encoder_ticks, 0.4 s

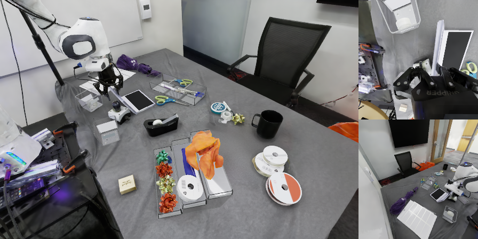R joints 30 8 -16 -150 5 157 96, 413 98 107, -3 -1 -100, 100 3 -3, 46. Camera 262 -714 603, 41 62 -67, 81 -59 -5
2392,2144,1866,340,2107,3830,3139,46

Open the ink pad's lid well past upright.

2391,2131,1867,316,2112,3862,3135,46
